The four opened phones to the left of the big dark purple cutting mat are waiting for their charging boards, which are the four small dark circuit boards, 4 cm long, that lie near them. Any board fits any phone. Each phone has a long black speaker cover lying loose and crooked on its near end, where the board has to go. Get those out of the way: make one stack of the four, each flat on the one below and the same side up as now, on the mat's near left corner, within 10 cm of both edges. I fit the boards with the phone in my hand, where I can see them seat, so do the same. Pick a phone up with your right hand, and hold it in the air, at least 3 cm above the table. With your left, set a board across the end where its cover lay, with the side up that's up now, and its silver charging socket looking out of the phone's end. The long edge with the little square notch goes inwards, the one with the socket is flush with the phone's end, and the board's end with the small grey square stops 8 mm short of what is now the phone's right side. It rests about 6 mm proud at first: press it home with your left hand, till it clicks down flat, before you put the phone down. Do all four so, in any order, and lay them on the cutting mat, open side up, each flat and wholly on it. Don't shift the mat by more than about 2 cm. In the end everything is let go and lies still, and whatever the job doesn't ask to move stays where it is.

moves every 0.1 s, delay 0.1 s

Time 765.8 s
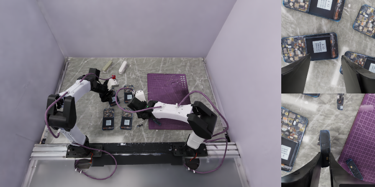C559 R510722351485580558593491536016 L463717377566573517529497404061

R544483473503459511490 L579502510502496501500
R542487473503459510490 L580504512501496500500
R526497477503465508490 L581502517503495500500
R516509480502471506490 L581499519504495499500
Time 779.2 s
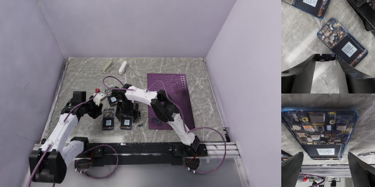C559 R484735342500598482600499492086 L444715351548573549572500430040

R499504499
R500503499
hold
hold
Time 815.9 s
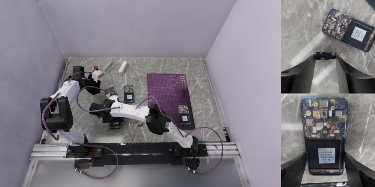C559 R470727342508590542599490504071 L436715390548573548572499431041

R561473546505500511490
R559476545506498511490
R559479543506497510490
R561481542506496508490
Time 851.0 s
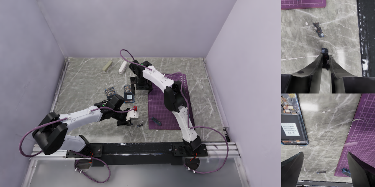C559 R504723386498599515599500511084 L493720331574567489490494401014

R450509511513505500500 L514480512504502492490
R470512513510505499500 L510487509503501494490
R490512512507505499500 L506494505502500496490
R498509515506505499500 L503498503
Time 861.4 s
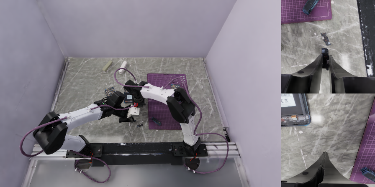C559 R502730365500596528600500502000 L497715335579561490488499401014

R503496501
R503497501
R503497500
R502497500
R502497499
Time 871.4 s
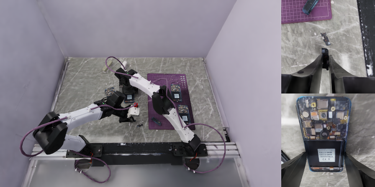C559 R486735390499596529600499507072 L497715335579561490488499401014

R501503500
R501503500
R501503500
R501503501
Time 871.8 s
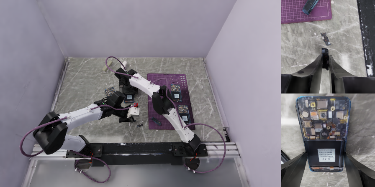C559 R486735390499596529600499506072 L497715335579561490488499401014

R501503501500500499460
R501502501500500499460
R501502501500500499460
R501502500501500499460
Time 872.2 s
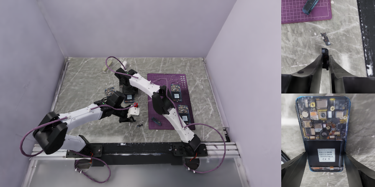C559 R486735390499596529600499506071 L497715335579561490488499401014

R501502500501500500460
R501501500
R502500500
R504489497
R507477495
R510464492
R513450488
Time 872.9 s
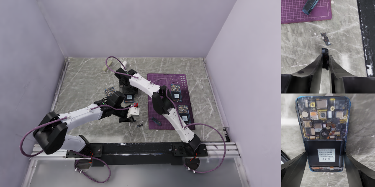C559 R486735390499596529600499506071 L497715335579561490488499401014

R513447488
R509445488
R510448482503500505490
R513454473503500506490
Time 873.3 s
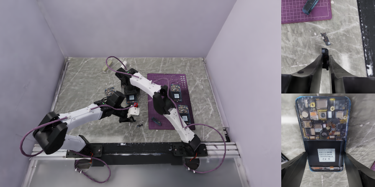C559 R491732387505596526600493505071 L497715335579561490488499401014

R523460456503502506490
R522460448506504509490
R514467454508504511490
R505473465509503513490
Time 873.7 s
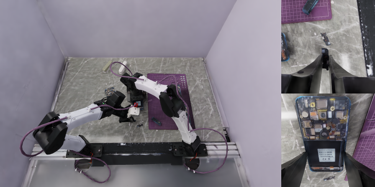C559 R503729371512597521599487504071 L497715335579561490488499401014

R492485487509503513490
R490498498508502512490
R487501505506502510490
R487499505506501510490
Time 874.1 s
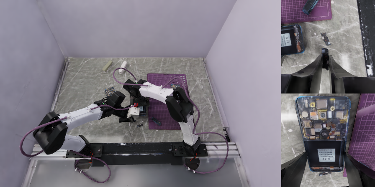C559 R506730364509596525600490501071 L497715335579561490488499401014

R487493505505500509490
R488492504504500508490
R490489502503500507490
R491488502503500507490
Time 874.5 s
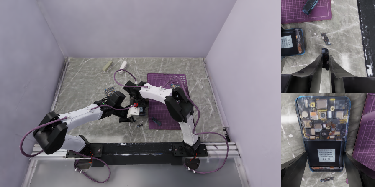C559 R505733365507596527600493500071 L497715335579561490488499401014

R492488501503500506490
R493488500502500506490
R493487500502500506490
R493487500502499505490
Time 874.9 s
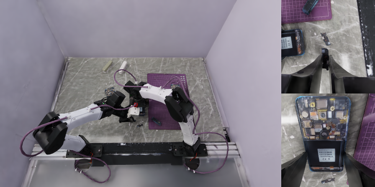C559 R505733365506596528600494500071 L497715335579561490488499401014

R493487500502499505490
R493487500501499505490
R495489499501499504490
R497495498
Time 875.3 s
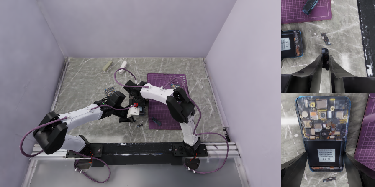C559 R504731366503595530600497500071 L497715335579561490488499401014

R498500498
R500504498
R500504498
R501504499
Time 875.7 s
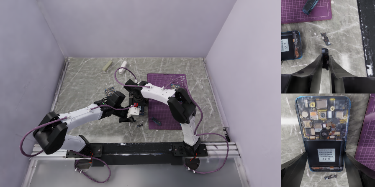C559 R503729366501595530600499500071 L497715335579561490488499401014

R501503499
R501503499
R501503499
R501503499
R501503499
R501503500
R501503500
R501503500
R501503500
R501503500
R501503500
R501506500
R502508500498501499490
R502511500
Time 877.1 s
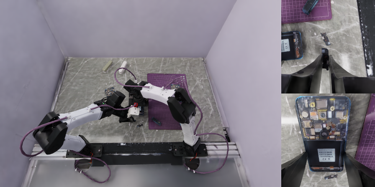C559 R503730365501596530600499500071 L497715335579561490488499401014

R501512501498502500490
R500511501
R499510502
R498508502
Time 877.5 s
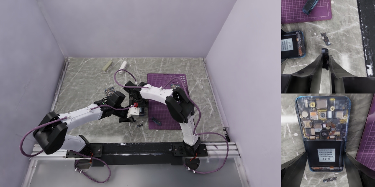C559 R503733365503596528600497500071 L497715335579561490488499401014

R498506502
R498504502
R498503502
R499502502
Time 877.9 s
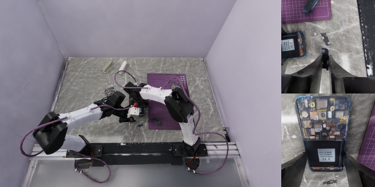C559 R503735364503596528600497500071 L497715335579561490488499401014

R499501502
R499501502
R499501502
R499501502
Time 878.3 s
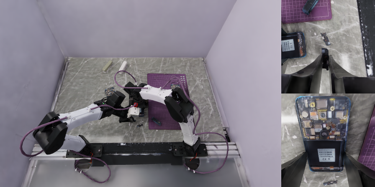C559 R503735365502596528600498500071 L497715335579561490488499401014

hold
hold
hold
hold
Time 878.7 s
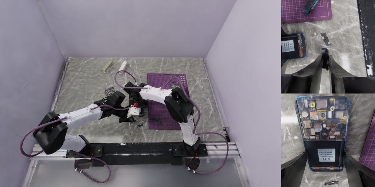C559 R503735365502596528600498499071 L497715335579561490488499401014

hold
R501500500499500500514
R501500500499500500514
R501500500499500500513
hold
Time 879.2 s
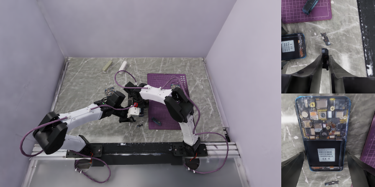C559 R503735365501596527600499499083 L497715335579561490488499401014

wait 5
R501499500
R501497500
R501495500496500499500
R501493500493500499500
R500493500485500500500
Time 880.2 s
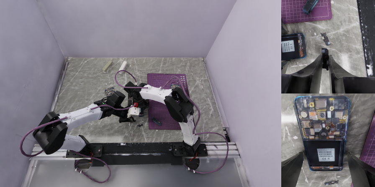C559 R503735365502597526600499499084 L497715335579561490488499401014

R499493498480499501500
R499494495474498501500
R501496491471497500500
R502497487471497500500
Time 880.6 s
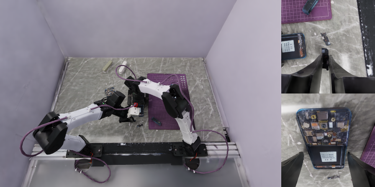C559 R502735368501600510600500496084 L497715335579561490488499401013

R504497483473496500500
R504497482479496500500
R504498483485496499500
R503499485490497499500
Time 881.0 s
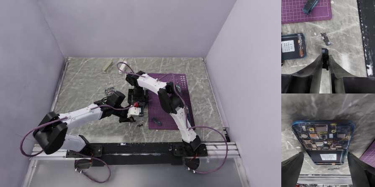C559 R502736368500599489600499497084 L497715335579561490488499401013

R502501488494497499500
R502502491496498499500
R501503493497498499500
R501504493497498499500
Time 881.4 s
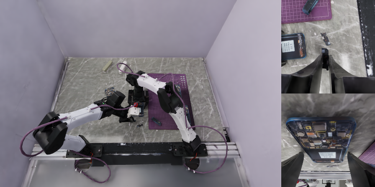C559 R502736366500599484600499498084 L497715335579561490488499401013

R501504493497498499500
R502504493497498499500
R502504493497498499500
R502504493497498499500
R502504493497498499500
R501504494
R501504495
R501504496
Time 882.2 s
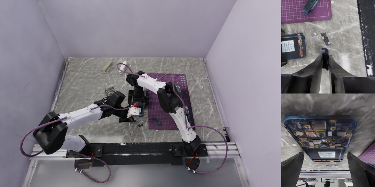C559 R503736365500598483600499499084 L497715335579561490488499401013

R501504498
R501504499
R501503499
R501504499500500499488
R501504499500500499488
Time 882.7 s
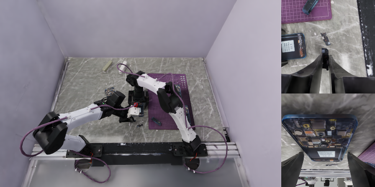C559 R503736365500598482600499499083 L497715335579561490488499401013

R501503500501500499490
R501501502
R501501503
R500501502
R500501502501501500460
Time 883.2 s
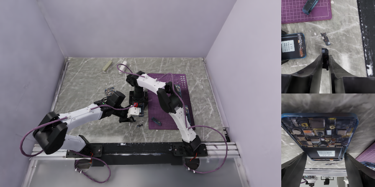C559 R503736364500598480600499499072 L497715335579561490488499401013

R500501502501500500460
R500501502501500500460
R500501502502500499460
R500501502502500500460
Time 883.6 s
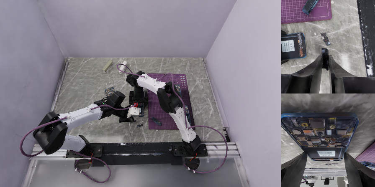C559 R503736364500598480600499499071 L497715335579561490488499401013

R500501502
R500500502
R500491502
R501481502
R500466502
R500450502
R500447503 L502499500
R500451502 L505498501
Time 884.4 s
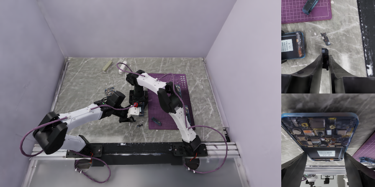C559 R503732365501598480600499499071 L497715335579561490488499401013

R515462499501504500490 L520493505500499500490
R526468498501507499490 L535488510500497500490
R533473500502510500490 L549484519501496499490
R535473504504512502490 L554482529502494499490
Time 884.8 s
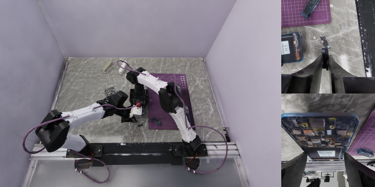C559 R506729363504597476600496498071 L502714335578562488487497401013

R522474510507510505490 L543487539502493498490
R508478512509507506490 L532493543502494499490
R497480511509504506490 L520500537502495499490
R495480508508502505490 L514504531502496499490
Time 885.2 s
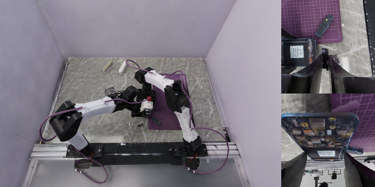C559 R515729363503597475599494490071 L515711343578561490489498401013

R495477506507502504490 L507506524502497499490
R495476505506502504490 L505506519502497498490
R496476504506502504490 L506503515503498498490
R496475504506502504490 L506501513503499497490
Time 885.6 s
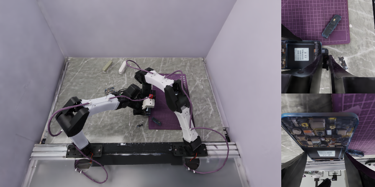C559 R515730364502597476599495490071 L516715347578562491491496400013

R496476504506502504490 L505500511503499498490
R497480503505501503490 L504500510503499498490
R498487502503501502490 L503499510503499498490
R500496501 L503499510503499498490
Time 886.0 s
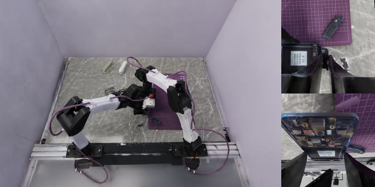C559 R514724365498598482599499488071 L517715347578562491491497400013

R500502500 L502499509
R500503499 L502499509
R500503499 L501500508
R500503500 L501500506
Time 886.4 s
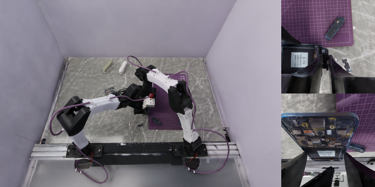C559 R514723365498598482599500488071 L517715349579561492492498400013

R500503500 L501499504
R500503500 L501498502
R500503500 L501498501
R500503501 L501498501
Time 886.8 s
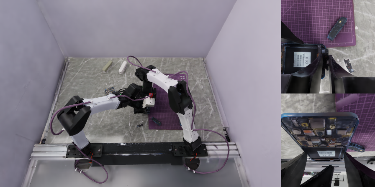C559 R514723365498598482599500488071 L517715350579561493492499400013

R500503501
R500503501
R500503500
R500503500
hold
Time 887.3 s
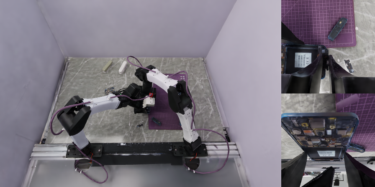C559 R514723365498598482599499488071 L517715350579560493492499400013

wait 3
L499503501
L499505503499501500490
L499507504
L499508505
L499506502
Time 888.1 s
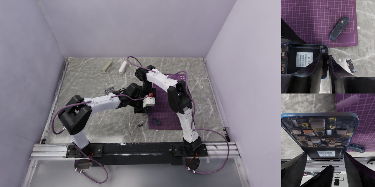C559 R514723365499598481599499488071 L517716351579561493492499400013

L500503500
L501500499500503498490
L501500498500503498490
L501500498499502498490
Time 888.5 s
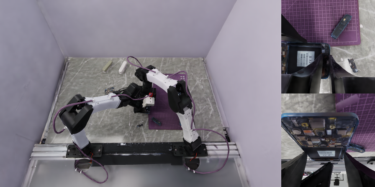C559 R514723365499598481599499488071 L517718352578562494492500400013

L501500497
L501500497
L501500497
L500501497
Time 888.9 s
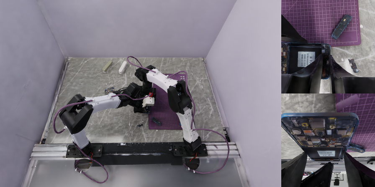C559 R514723365499598481599499488071 L517717352579561493491500400013

L500502497
L499502498
L499502498
L498503499
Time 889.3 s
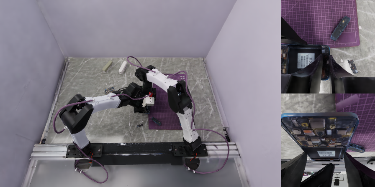C559 R514723365499598481599499488071 L517717352580560492490499400013

L498503499
L498503499
L498503499
L498503499
L499503499
L499503499
L499502499
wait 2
